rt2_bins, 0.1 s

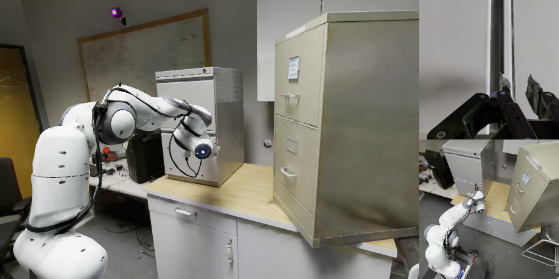R 784 137 344, 81 59 0, 0 0 100, 27. Camera -169 -558 590, 81 54 -23, 55 -83 -5

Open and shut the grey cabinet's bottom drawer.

0 132 132 128 128 128 128 176
